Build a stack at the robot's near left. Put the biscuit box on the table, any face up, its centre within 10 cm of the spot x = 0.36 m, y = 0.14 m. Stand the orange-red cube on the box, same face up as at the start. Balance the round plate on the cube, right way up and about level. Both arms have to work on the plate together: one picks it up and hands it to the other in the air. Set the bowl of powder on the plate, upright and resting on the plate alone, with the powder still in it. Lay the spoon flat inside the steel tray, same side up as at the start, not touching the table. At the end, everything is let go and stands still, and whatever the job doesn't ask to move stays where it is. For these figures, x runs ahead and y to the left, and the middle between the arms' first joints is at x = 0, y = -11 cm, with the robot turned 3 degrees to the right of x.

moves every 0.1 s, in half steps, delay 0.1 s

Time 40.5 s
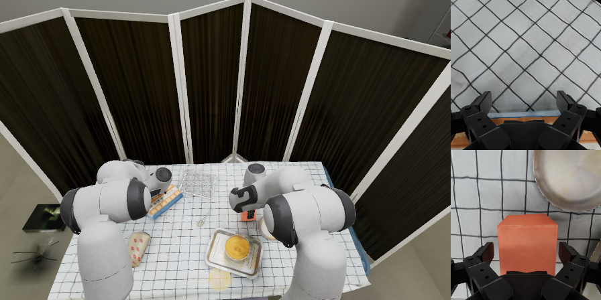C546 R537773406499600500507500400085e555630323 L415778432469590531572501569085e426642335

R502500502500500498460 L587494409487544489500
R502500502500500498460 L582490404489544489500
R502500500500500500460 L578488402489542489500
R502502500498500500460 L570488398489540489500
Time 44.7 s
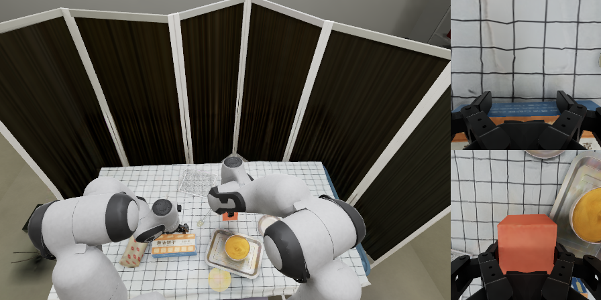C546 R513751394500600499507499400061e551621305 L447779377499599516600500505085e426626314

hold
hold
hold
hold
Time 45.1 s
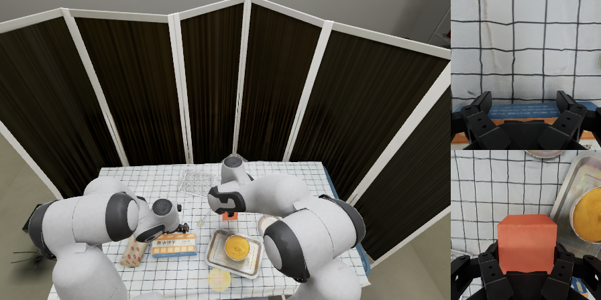C546 R513751395500600499507499400061e551621306 L447779378500599516600500505085e426626314

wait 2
L500482504
L500466508
R484500493 L483428513498500498460
R469500484 L463398510496502496460
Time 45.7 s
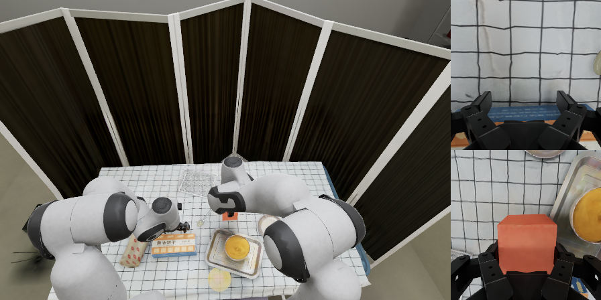C546 R513751395500600499507499400061e551621305 L449777381503599516600496505081e426625312

R434500466 L416380493493506488460e607436352
R403500450 L373370475489508481465e643442344
R371500435 L340366459483512473474e648452354
R354500426 L323356450482516461484e633460371
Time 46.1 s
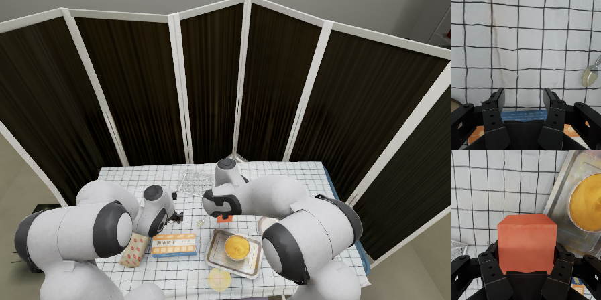C546 R504750391499600499509499400061e549621305 L443767385506599515600493506047e427621304

R346500423 L317342450483518449494e604470394
R346500425 L320328460486520437500e563480421
R350502429 L343326475492520435500e525488447
R351504434502504496490 L362334488497520438500
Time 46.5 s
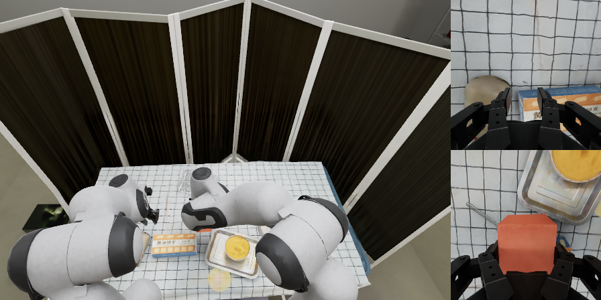C546 R477750376498600499509499400061e543622304 L416751379522597501597478504036e434617293

R353506436502504494490 L404374497501514454500
R353506438502504494490 L454424501500510470500
R365512444502504494490 L504468502497508480500
R376516453502504494490 L526490503497508488500
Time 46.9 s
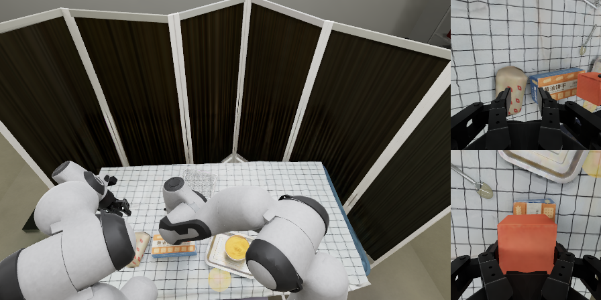C546 R455750365498600499509499400061e537624305 L400735378539592502592461500036e432617290

R419532475502504494490 L526498499496506492500
R456546494502504494490 L522496497496504494500
R485548509502504494490 L520496497496504494500
R497546514504504496490 L520494497496504496500
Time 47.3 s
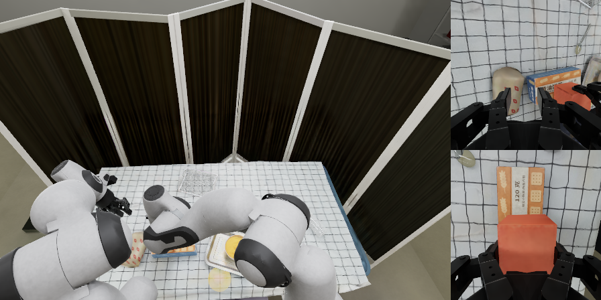C546 R445753359499600497509498400061e531627308 L401735379541591501591459499036e431617291

R497530516506502496490 L516494499
R495516516508502498490 L510496499
R493506516508502498490 L504498498
R493500514508502500490
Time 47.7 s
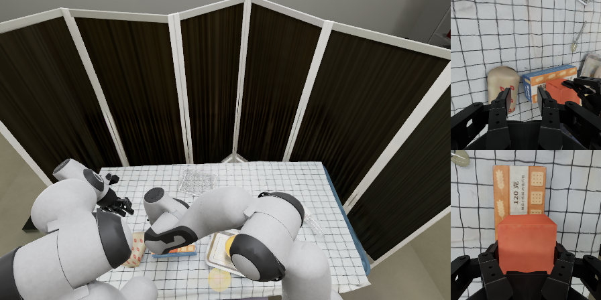C546 R446758360500600496508496400061e530630311 L403735379542591499591458498036e431617291

R495500514508502500490
R497502512508502500490
R497502510506502498490
R498504506
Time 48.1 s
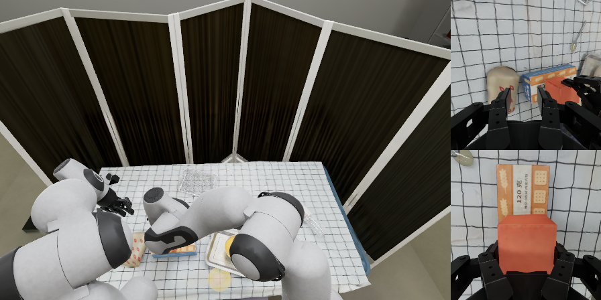C546 R445758361500600499508499400061e529630311 L403735378542591499591458498036e431617291

hold
hold
hold
hold
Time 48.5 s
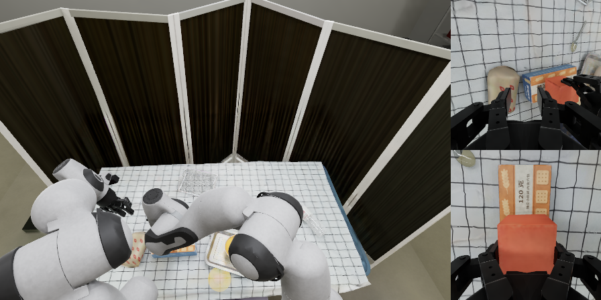C546 R445758361501600500507500400061e529630311 L403735378542591499591458498036e431617291

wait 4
R502502498
R500508498
R500510500
R500512500
R500510502
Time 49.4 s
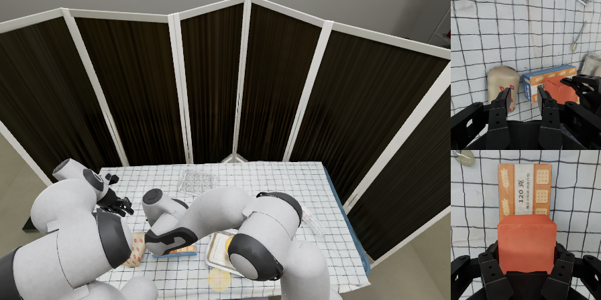C546 R445759361501600499508499400061e529630311 L403735378542591499591458498036e431617291

R498506502
R498502502502500502524
R498500502502500502524
R500500500500500502524
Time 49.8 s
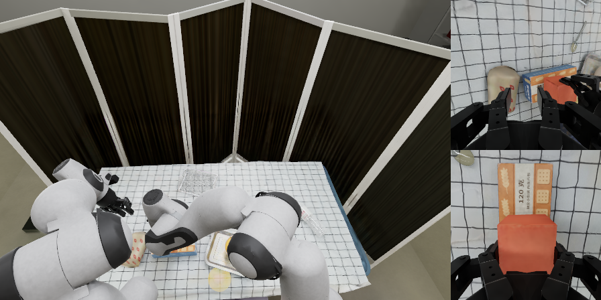C546 R445760362501600500508499400065e528631312 L403735378542591499591458498036e431617291

R500502498500502500516
R502502498500502500507
hold
hold
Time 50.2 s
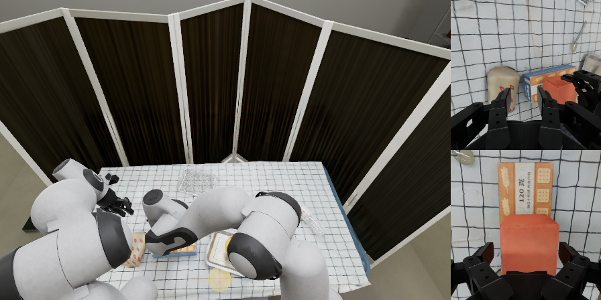C546 R445760362500600500507500400085e528631312 L403735378542591499591458498036e431617291

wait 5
R502480498
R502460498
R522426501502496500460
R546396503502492500460
R604412506502482500460
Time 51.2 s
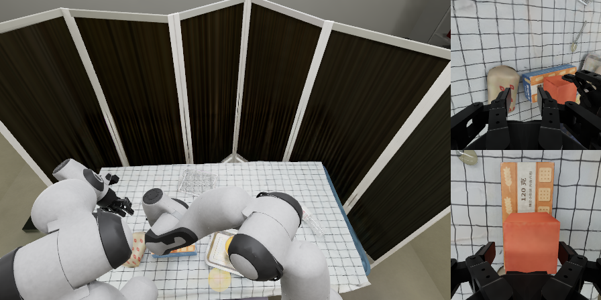C546 R445755363499600502507502400071e531628309 L403735378542591499591458498036e431617291

R656440505502472502469
R694472503502466502479
R710494502502464502489
R710502500504464504500
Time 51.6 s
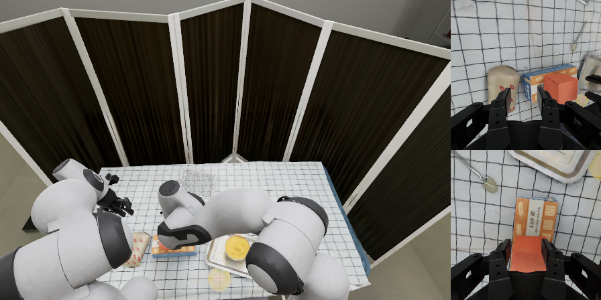C546 R466749367499600503521504402040e540622301 L403735378542591499591458498036e431617291

R706502500506462504500
R702500499508462506500
R698498499508462506500
R696498501510462507500
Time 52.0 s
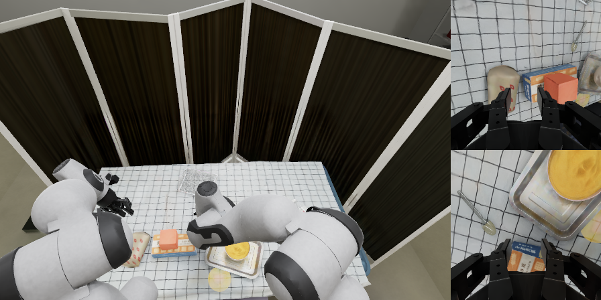C546 R491751370497600505535506407040e549618293 L403735378542591499591458498036e431617291

R694498503510462507500
R692500503510462507500
R688502503508462506500
R686504504508462506500
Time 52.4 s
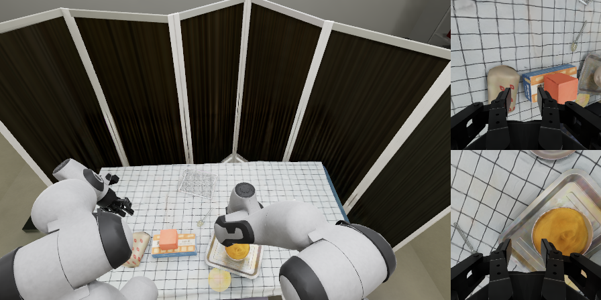C546 R520753373493599508551510414040e556616286 L403735378542591499591458498036e431617291

R682504506508462506500
R680504508510462507500
R678506510510462507500
R676510510510462509500
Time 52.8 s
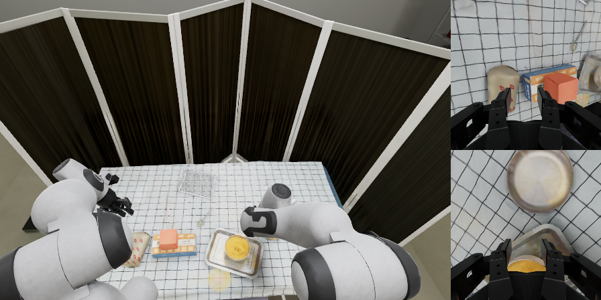C546 R549754376490599510564514425040e562615285 L403735378542591499591458498036e431617291

R676514512510460509500
R644542512508466506500
R615572517504472504500
R565580516500480502500
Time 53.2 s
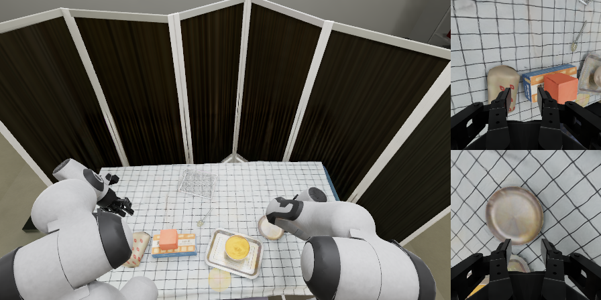C546 R577757376483598514575522438040e566616289 L403735378542591499591458498036e431617291

R533582516498486498500
R511560517496490498500
R499536516498492498500
R493518516500494500500
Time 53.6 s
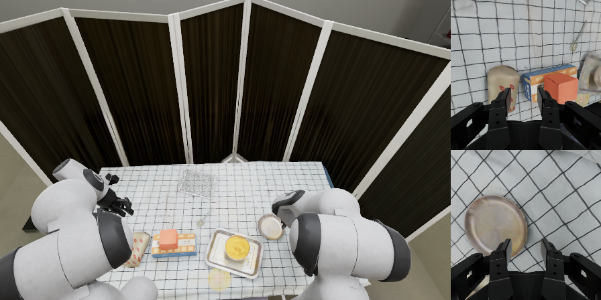C546 R582766376484598512578520440040e565618299 L403735378542591499591458498036e431617291

R491506516
R491502512
R491502510
R492504508
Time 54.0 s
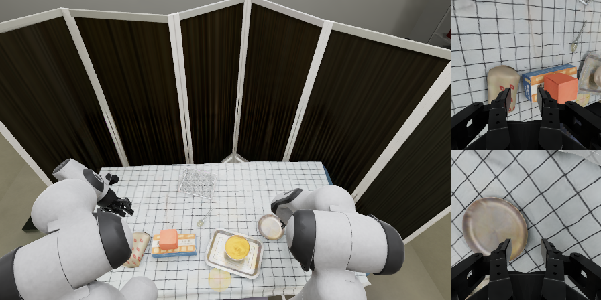C546 R582767377484598512579520441040e564619302 L403735378542591499591458498036e431617291

R496504504
R498504502
hold
hold
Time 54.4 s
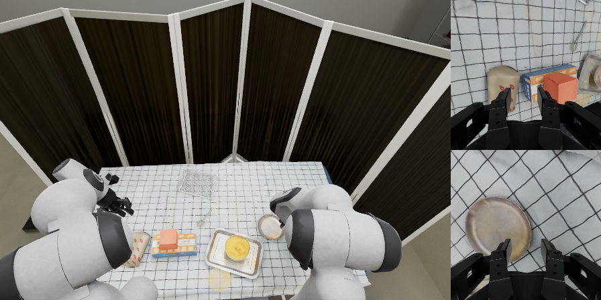C546 R581768378484598512579520442040e563619303 L403735378542591499591458498036e431617291

hold
hold
hold
hold
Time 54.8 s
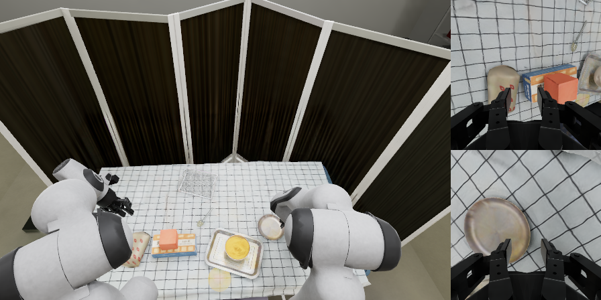C546 R581768378484598512579520442040e563620303 L403735378542591499591458498036e431617291

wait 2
R496516504
R494536508
R491558510
R493576512
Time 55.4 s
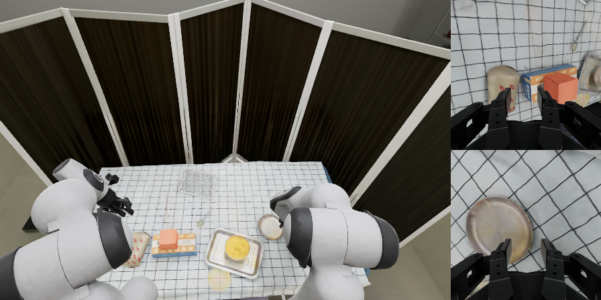C546 R579770379481597513578523442040e562621306 L403735378542591499591458498036e431617291

R501570510
R507558510498498494500
R513540511498500492500
R513526511500500492500
